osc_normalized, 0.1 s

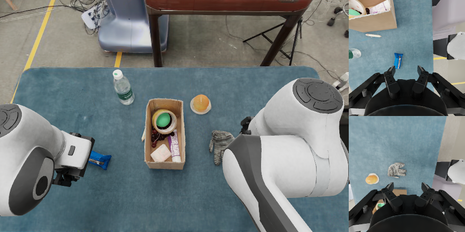R 393 -224 256, -1 2 -100, -100 -7 1, 85. L 361 257 218, -2 1 -100, -99 15 2, 67. Camera 240 -23 855, 40 0 -92, 0 -100 0

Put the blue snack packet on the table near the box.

[0.040, 0.011, -0.027, 0.009, 0.004, 0.005, -1.00, 0.018, 0.010, -0.046, -0.002, -0.001, -0.011, -0.58]
